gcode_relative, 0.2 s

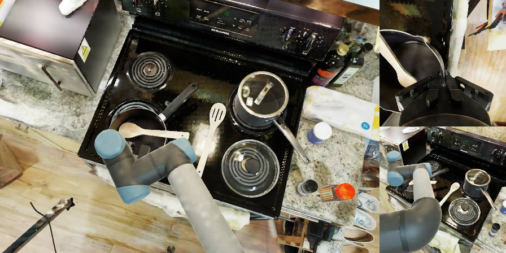R 346 544 138, 0 0 -100, -100 -6 0, 6. Camera 213 288 1211, 29 9 -95, 30 -96 0

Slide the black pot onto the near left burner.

G91 G1 X22.4 Y12.1 Z-0.3 A-0.1 B0.1 C2.1 S0.1
